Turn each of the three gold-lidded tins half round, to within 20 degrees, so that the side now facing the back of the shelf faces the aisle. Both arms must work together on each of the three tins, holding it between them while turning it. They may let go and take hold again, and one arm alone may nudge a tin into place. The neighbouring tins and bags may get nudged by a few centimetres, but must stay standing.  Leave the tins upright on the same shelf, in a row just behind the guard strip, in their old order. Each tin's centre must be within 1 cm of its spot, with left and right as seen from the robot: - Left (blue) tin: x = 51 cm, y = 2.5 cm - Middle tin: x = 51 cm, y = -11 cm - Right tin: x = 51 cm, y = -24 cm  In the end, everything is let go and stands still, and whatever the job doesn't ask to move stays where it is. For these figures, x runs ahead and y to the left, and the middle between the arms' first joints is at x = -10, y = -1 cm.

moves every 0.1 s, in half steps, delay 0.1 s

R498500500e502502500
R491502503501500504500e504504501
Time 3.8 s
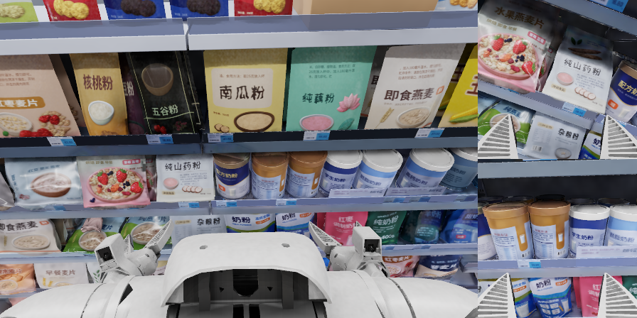C541 R560666368497539592600503502119e543620207 L431667366497539592594470516119e450621204

R483506505500498510500e508508503
R476508510502496514500e513516506
R472510512503496519500e517518507
R465510515503496523500e521520507
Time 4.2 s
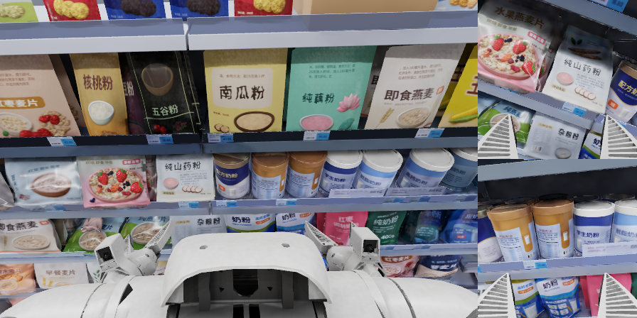C541 R556668369493538592599511503119e544622207 L431667366497539592594470516119e450621204

R465508517502498525500e525524510
R467510517502498529500e528526513
R467510519503498531500e530528515
R472510522503498533500e534532517
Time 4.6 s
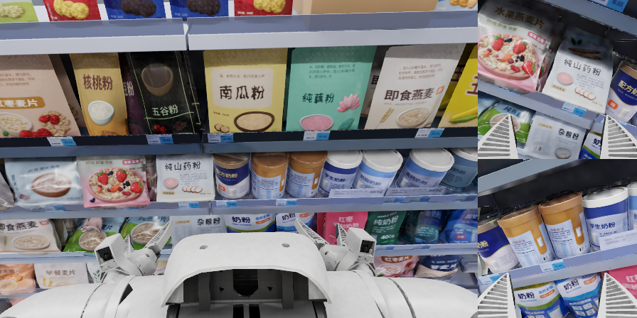C541 R549670372484535592595530505119e549627209 L431667366497539592594470516119e450621204

R476508525501500535500e537534522
R484508528501500535500e537534524
R489506531500500536500e538534526
R497506532498502538500e540534529
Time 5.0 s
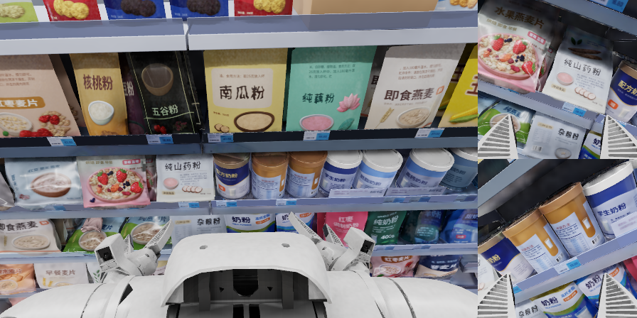C541 R544672376475530592584554505119e556633214 L431667366497539592594470516119e450621204

R507506535498504536500e540532531
R515506537496506536500e541530533
R524504540496508536500e541528535
R532504543496508536500e541528537
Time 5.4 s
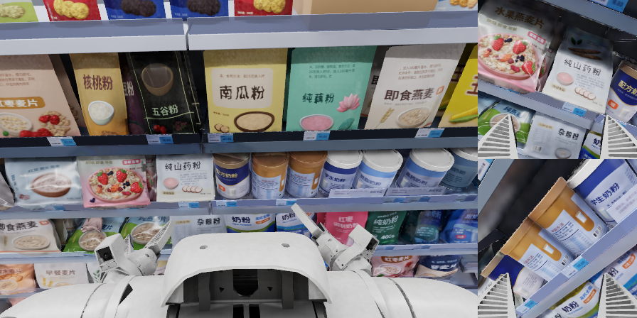C541 R545674383471524592565576501119e564639220 L431667366497539592594470516119e450621204

R540504545494508536500e539526538
R544502545495510534500e539524538
R546500546495510532500e537520538
R550500544493510529500e535518538
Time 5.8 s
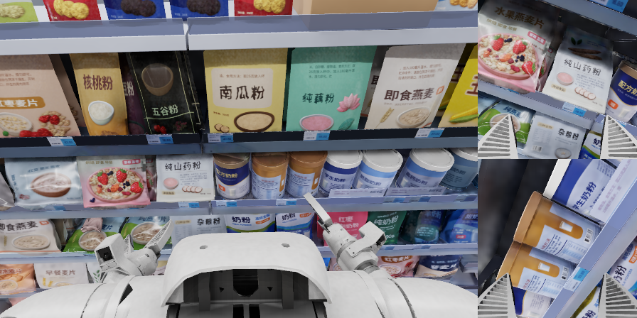C541 R553675391471520593542590493119e572644227 L431667366497539592594470516119e450621204

R554498545496510528500e533516537
R552498543496510526500e531514535
R552496541496510526500e529510533
R549494536497510522500e526508530
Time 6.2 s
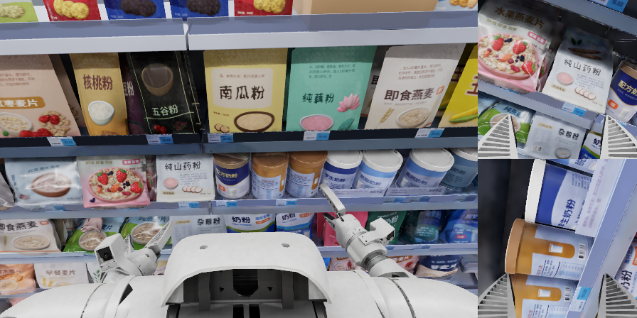C541 R563675399474519595522597487119e578647234 L431667366497539592594470516119e450621204

R546496531497508518500e522508526
R540496529498508516500e519506523
R533496523498506514500e515504519
R524496516498504510500e510504514
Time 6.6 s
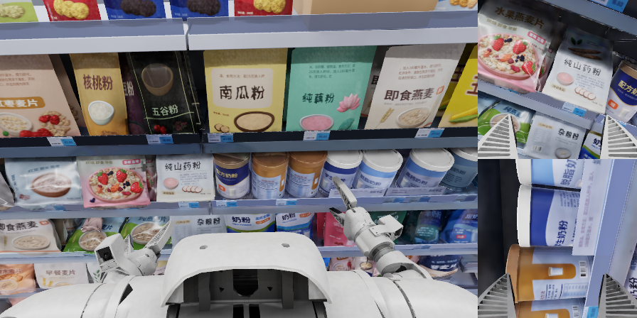C541 R571675405477517596508598484119e582648239 L431667366497539592594470516119e450621204

R515496510e507502509
R505498505e503500505
hold
hold
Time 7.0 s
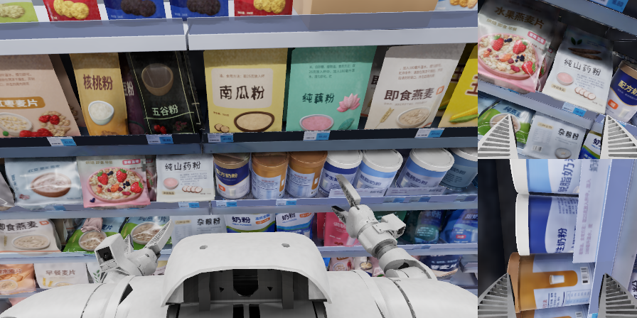C541 R574675407477517596505598483119e583649240 L431667366497539592594470516119e450621204

R500496502
R500496502
hold
L509494507503500496500e497506504
L530478531512502488500e494522511
L559456560524502475500e488544524
L586432584532502464500e482566540
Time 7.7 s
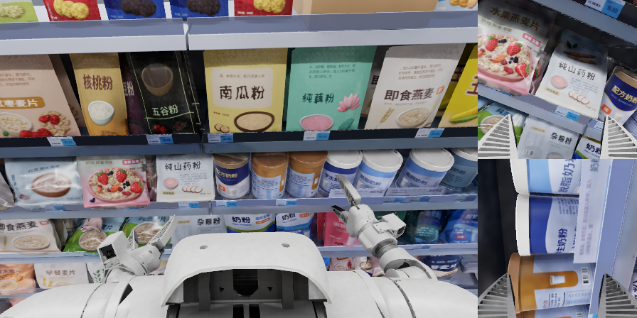C541 R574674407477517596504599483119e583649240 L436664370500534594592462513119e449624206

L605414595537504455500e475582555
L618400599539506445500e470592572
L625398594536508439500e468596588
L632406585528512436500e468594602
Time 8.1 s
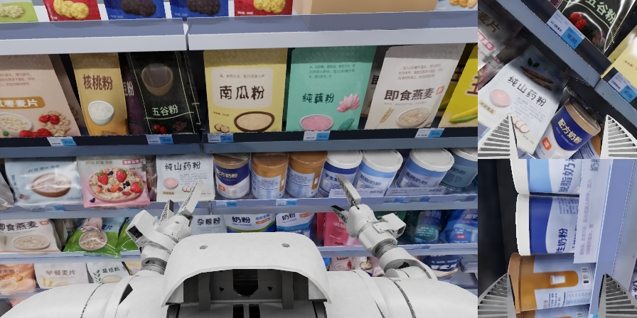C541 R574674407477517596504599483119e583649240 L459647388511507599571430497119e445639218

L640428575520516436500e468588614
L648458566509518441500e466578624
L653496554496522447500e465566630
L655530542486524457500e467552633
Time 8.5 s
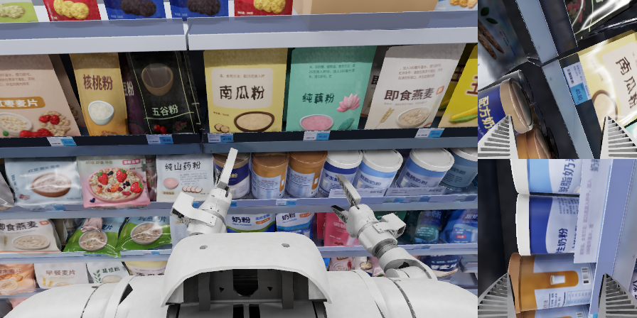C541 R574674407477517596504599483119e583649240 L490637402522491597530406484119e439655240

L649564531479522468500e468538629
L634592521473522480500e471526623
L611612513471518491500e473516611
L586616507474514498500e477508598
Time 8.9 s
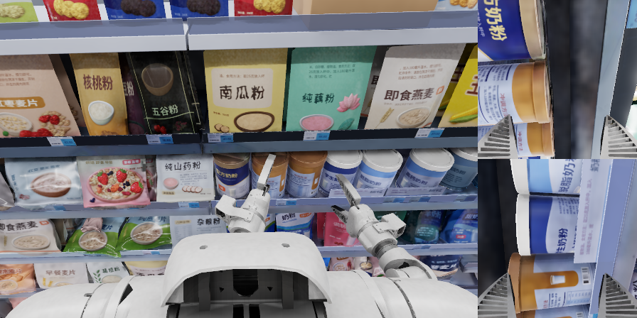C541 R574674407477517596504599483119e583649240 L521653406537502593506400500119e434663264

L556608505477510503500e480502578
L530586503483506505500e483498558
L514552504489504504500e489498535
L501520506e496498515
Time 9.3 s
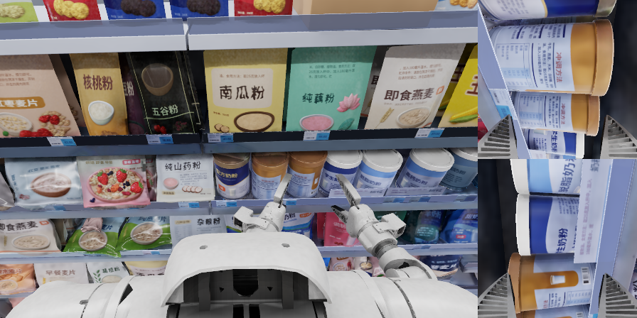C541 R574674407477517596504599483119e583649240 L533673405543516589507401515119e430663278

L498504502
hold
hold
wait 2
R500500510500500500460 L504500511500490500460
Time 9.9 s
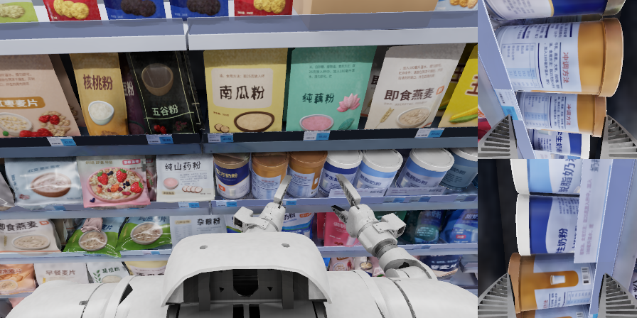C541 R574674407477517596504599483119e583649241 L533674406544518588508402516119e431663279

R501500518500500500460 L507500521500480500460
R500502524500500502460 L512500526500476498460
R498504524500500502460 L510498528500474498460
R500502524500500500460 L512496526500474498460
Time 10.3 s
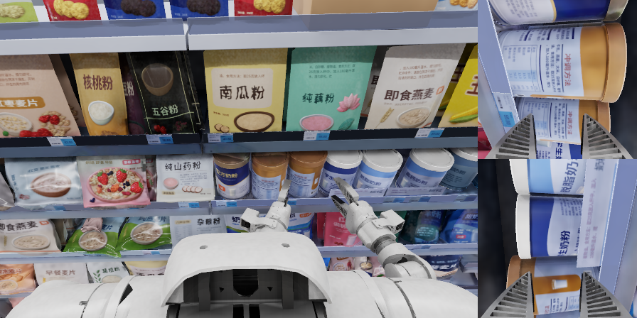C541 R574674411477517596504599483054e584650244 L534675410531518593506402517052e441664280

R500502514500500500460e500506512 L510494516500486498460e550494520
R499502506500500500473e499502504 L505492505500496500474e508498526
R498506510498500500494 L500496514500488500500
R493506529 L503498531500488500500
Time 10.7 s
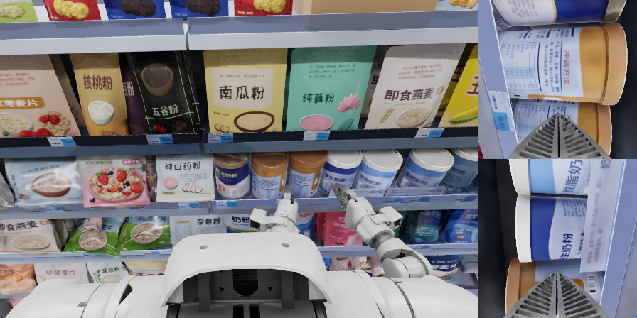C541 R574674413477517596504599484000e584652247 L536675412522518596504402518000e451663283

R489502547 L512494538
R488498553 L507492544
R489496555 L512494542e505492547
R493498547 L511494536e501492545
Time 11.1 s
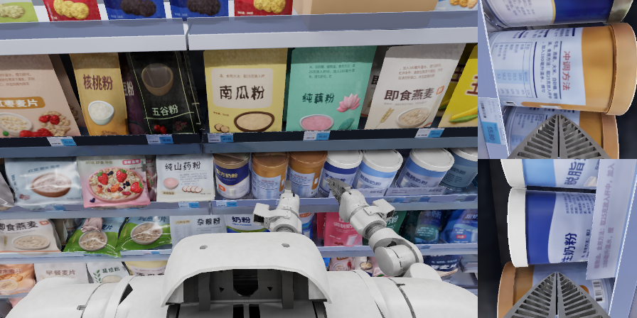C541 R572674422477518596504598483000e584654254 L537675419519519596503402519000e456661289

R494498538 L503490533
R511500522 L495494517
R525502510 L491494507
R530502503 L488496502
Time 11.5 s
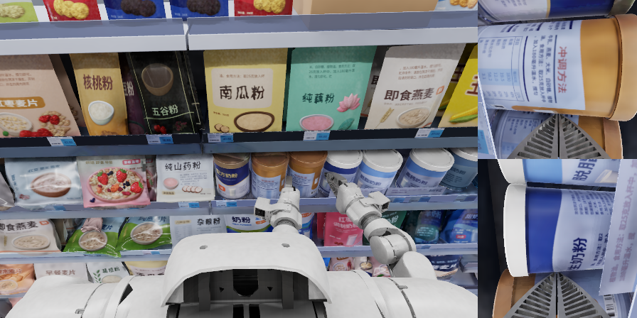C541 R572674428477518596504598483000e584656261 L537675424519518597503402518000e457660294

R534502503 L486498502
R534502503 L486500502e480502511
R532502503 L483500503e480502511
R520502501 L485498504
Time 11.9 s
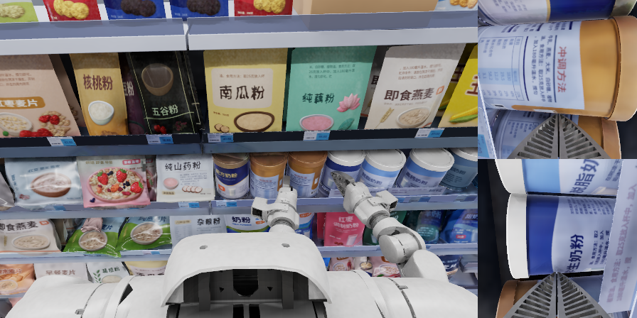C541 R578674429477518596504598483000e587655262 L536675424519518596503402518000e454661295

R510502502 L489498504
R491502503 L495498505
R481502503500496500500 L499498506
R477502505 L501498506
